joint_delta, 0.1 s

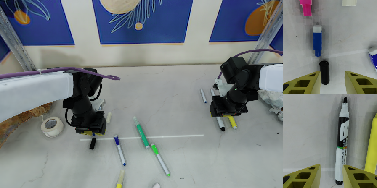R joints 6 109 77 -44 2 7, 401 -272 48, 22 -1 -98, -2 -100 0, 26. L joints -17 112 81 -57 5 -9, 343 188 46, -2 -8 -100, -13 -99 8, 27. Camera 40 38 560, 68 -3 -73, -4 -100 0

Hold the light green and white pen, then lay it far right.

R612405438484510545500 L568517600422682562505
